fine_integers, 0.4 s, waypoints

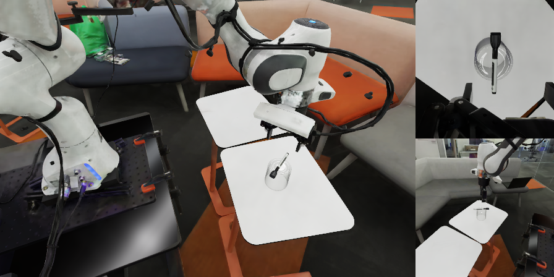R 561 -170 196, 1 0 -100, -53 85 -1, 88. Camera 218 -540 695, 20 68 -70, 94 -34 -7
56057,-17018,19631,-8625,30109,-75,8800

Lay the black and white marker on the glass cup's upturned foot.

55026,-16894,20216,-8645,30217,9,8796
